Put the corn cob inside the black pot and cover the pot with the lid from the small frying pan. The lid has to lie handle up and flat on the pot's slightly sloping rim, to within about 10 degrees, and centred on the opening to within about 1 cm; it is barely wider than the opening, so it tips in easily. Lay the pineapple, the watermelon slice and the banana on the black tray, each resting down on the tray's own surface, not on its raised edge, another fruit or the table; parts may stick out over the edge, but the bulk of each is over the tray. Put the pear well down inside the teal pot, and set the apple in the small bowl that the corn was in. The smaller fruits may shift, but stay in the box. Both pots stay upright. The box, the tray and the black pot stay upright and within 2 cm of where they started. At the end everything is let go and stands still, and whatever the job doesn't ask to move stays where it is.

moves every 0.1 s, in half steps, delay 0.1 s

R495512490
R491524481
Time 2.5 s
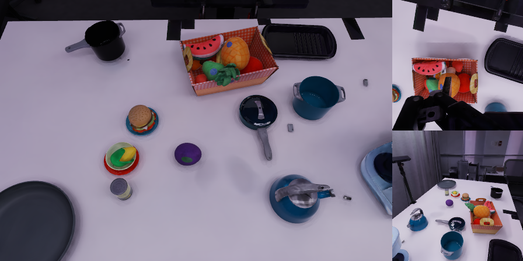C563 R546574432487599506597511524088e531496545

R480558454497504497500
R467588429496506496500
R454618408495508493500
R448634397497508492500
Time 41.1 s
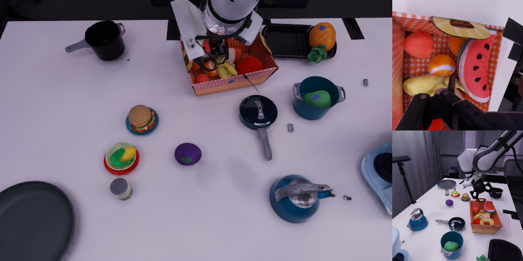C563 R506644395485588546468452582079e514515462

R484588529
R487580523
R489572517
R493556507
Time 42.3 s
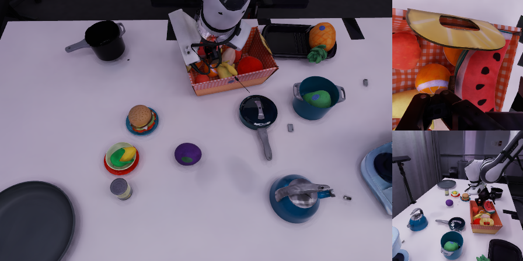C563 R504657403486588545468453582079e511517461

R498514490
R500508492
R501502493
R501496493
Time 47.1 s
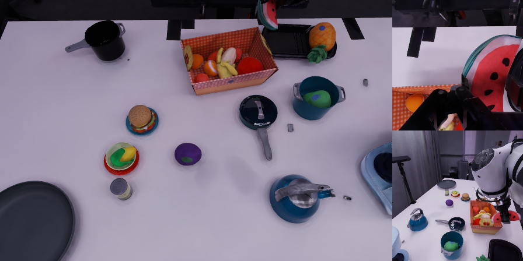C563 R555635424458581540590544505051e540502477

R579562535457574553490
R579568529458568548490
R572568520462558541490
R561570513469550534490
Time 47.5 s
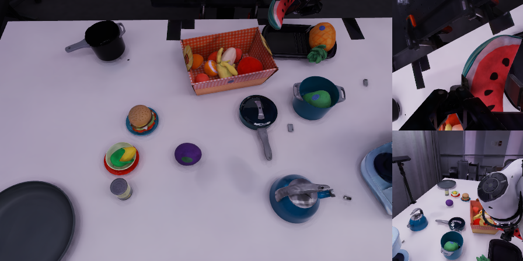C563 R567643431451578540571562466051e546507472

R541560503475536524490
R527552495482526516490
R512534487488516508490
R506522484493508502490
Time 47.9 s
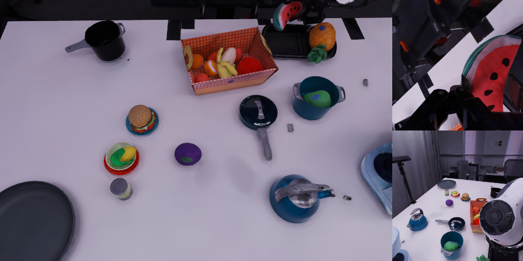C563 R572650434448575540557566450051e551511468

R504512484496504499490
R502506486
R504506487
R504506490
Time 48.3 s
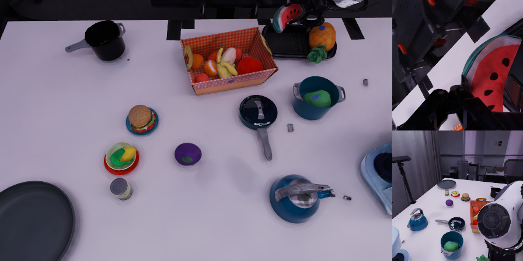C563 R572651433448575540556566449051e551513467

R502506491
R504506496
R501504499
hold
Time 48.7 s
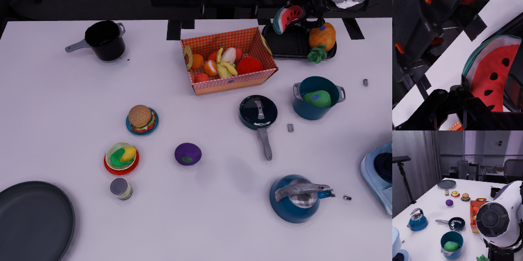C563 R573652432449576539556565448051e552513466

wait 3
R503510500499500501490
R503522497499502504490
R504544493496502510490
R505564488495504514490
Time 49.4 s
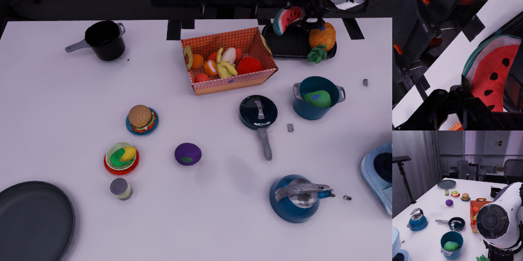C563 R573655432448576539554565447051e553516464

R504576490496502513490
R504580493498502509490
R501570496
R498556496
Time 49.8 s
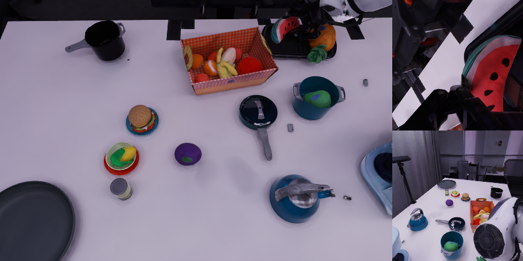C563 R573666432445574539551567446051e557522460

R498540496
R500528494
R501514496
R501506496
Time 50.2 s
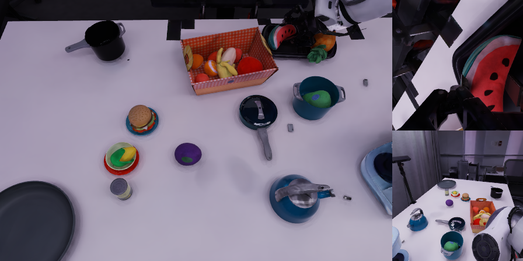C563 R573670431445574539550567445051e558525457

hold
hold
hold
hold
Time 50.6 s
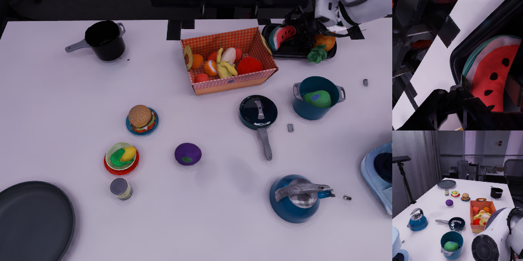C563 R573670431445574539550567445051e558526457

hold
hold
hold
R499500501500500500514
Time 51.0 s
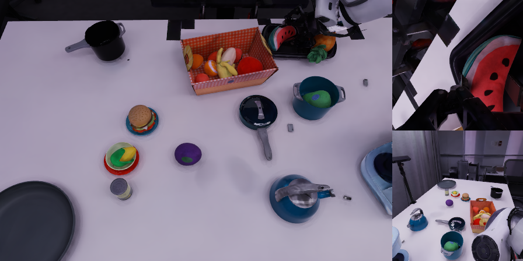C563 R573670431444574538550567445051e558526457

R499500501500500500514
R499500501500500500514
R499500501500500500507
hold
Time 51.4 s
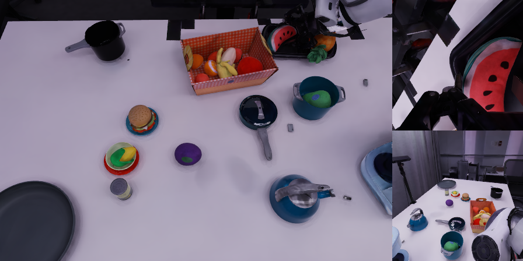C563 R573670431444574538550567445065e558526457

hold
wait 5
R508486494
R516474485
R526438469
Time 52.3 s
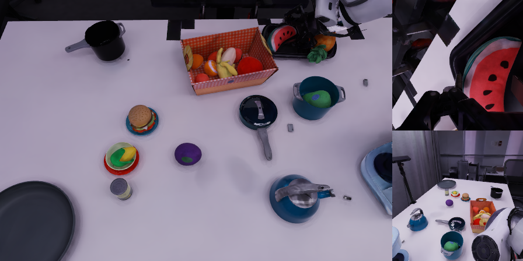C563 R573670430445574538551566445064e558525457

R534402458499500501500
R512364443494500503490
R487340434490502502490
R447348421487502499492
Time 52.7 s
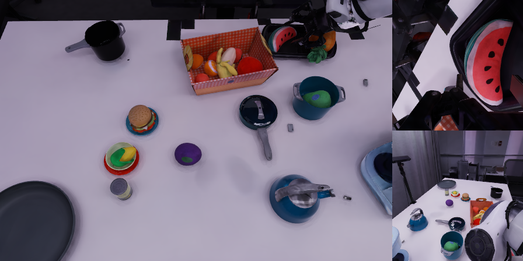C563 R576658422443575534549564441054e557521461

R414364410484502499500
R383392400483502501500
R366418398482502502500
R359442400479502502500
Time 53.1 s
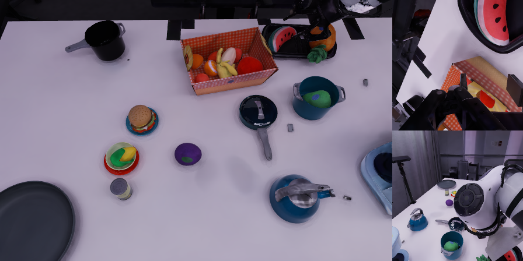C563 R563641405443578527547557433054e551513466

R363458398476500500500
R366470398474500498500
R366476398472498498500
R366482398472498498500
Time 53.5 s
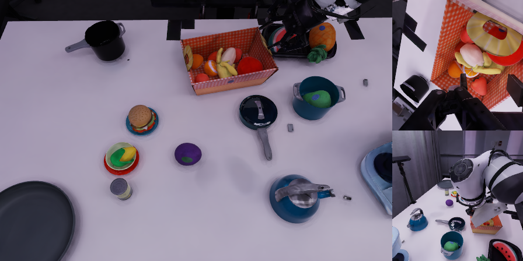C563 R542636387442580516544547424054e544511466

R366486398470500497500
R367492396469500498500
R367496394469502498500
R367504391469504498500
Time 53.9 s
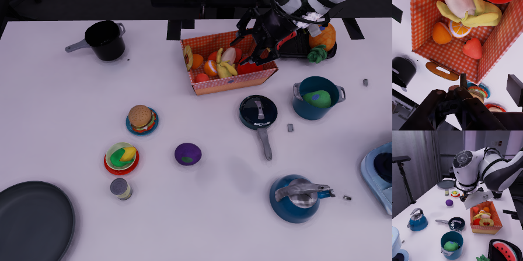C563 R521635371443582502545534417054e538511465

R367514385467504497500
R366522379466504499500
R365528375467504500500
R365534372469504498500
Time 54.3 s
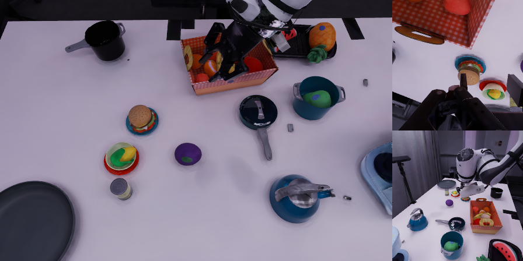C563 R500636356444582489543518412054e533515460

R364538370470504500500
R363542368472504498500
R362548367473504500500
R367552372476504500500
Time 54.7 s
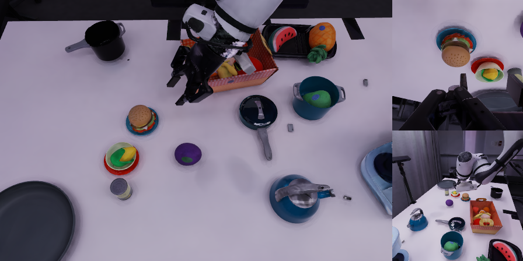C563 R480640340445581479542505409054e526525452

R373558375479502499500
R394560391482502499500
R411560405484500499500
R439554427490500499500
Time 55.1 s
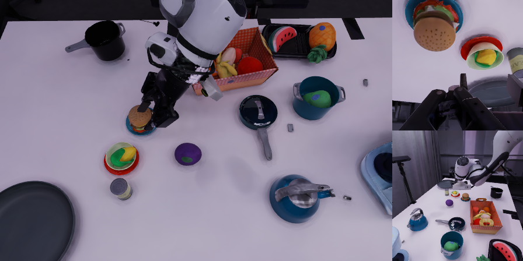C563 R463648327444578472540496408054e519538445

R458544445493498499500
R477528460
R486514471
R489504479
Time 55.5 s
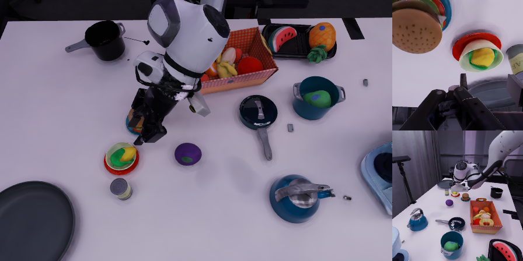C563 R460653322444577470540493409054e516547441

R489500485
R490500491
R490502493
R491504498
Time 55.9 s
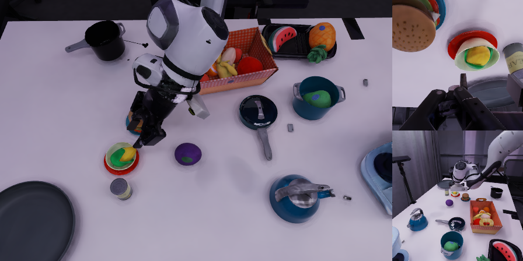C563 R459653320445577469540492409054e516548441

R496504499
hold
hold
hold
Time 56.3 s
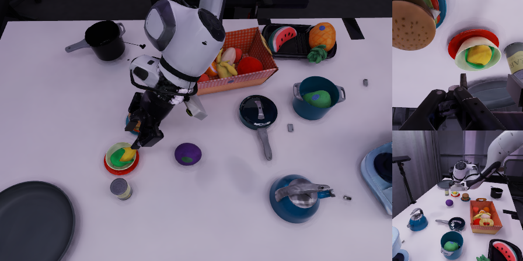C563 R458653320445578469540493409054e515550441

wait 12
R493508499
R486518495
R471536487500502500500
R457554479
R445566471
R442574466
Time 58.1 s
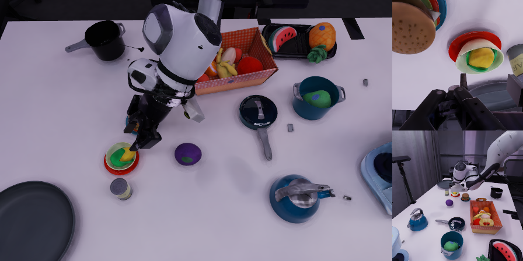C563 R455658319445578470540493408054e513555440

R449568467
R459560468
R468546473
R475534477
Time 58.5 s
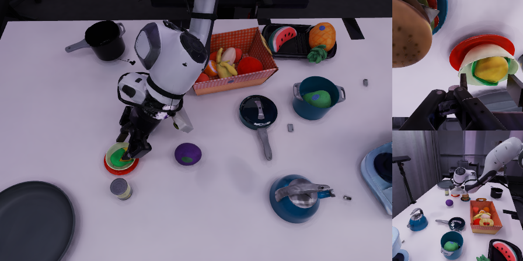C563 R449667317445578469540492409054e510566439

R481520482
R485512489
R490508493
R491506498
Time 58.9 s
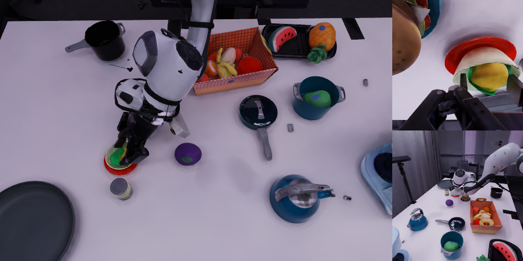C563 R448668314445577468541491409054e509571439

R492506500
R492506500
R492506500
R494506500
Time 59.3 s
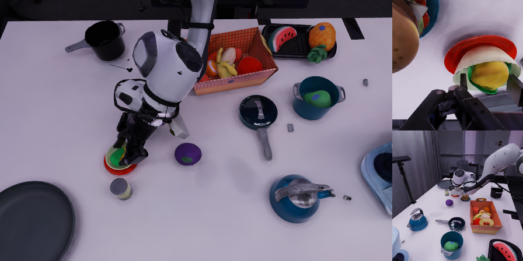C563 R447669315445577469540492409054e508572439

R497504500
hold
hold
hold
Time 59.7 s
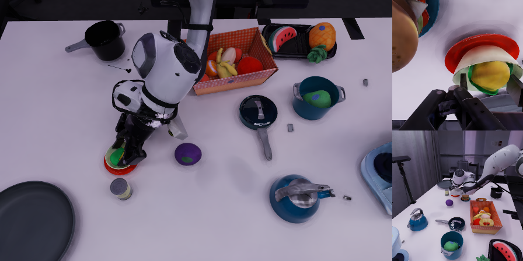C563 R447669314445577469540492409054e508574439

hold
hold
R501500501500502500460
R501500501500502500460
R501500501500502500460
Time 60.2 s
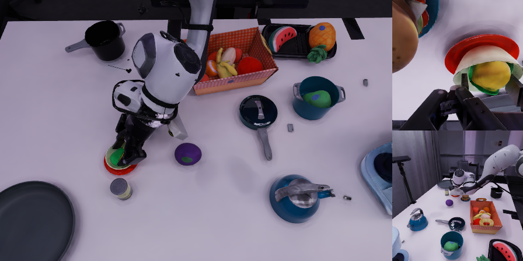C563 R447669314445578470540492409044e508574439

R501500501500500500460
R501500501500500500460
R501500501500500500460
R501500501500500500460
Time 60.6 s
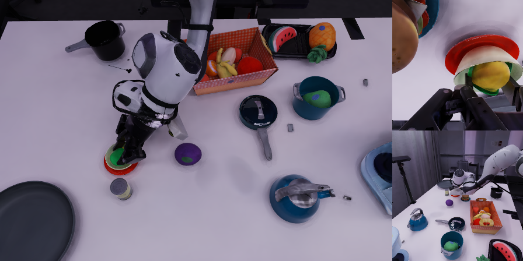C563 R447669314445578470540492408043e508573439

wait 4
R501484501
R502470504
R502436510501502499490
R502404515
R493376548504504493490
R488362584508506488490
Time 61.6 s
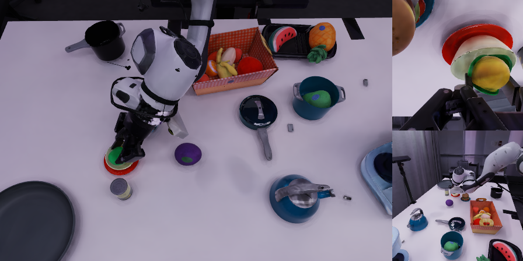C563 R446661314445577469539491408043e508565440

R478374630511508483490
R474392664512508478490
R477420688513508474490
R483440699512506473490
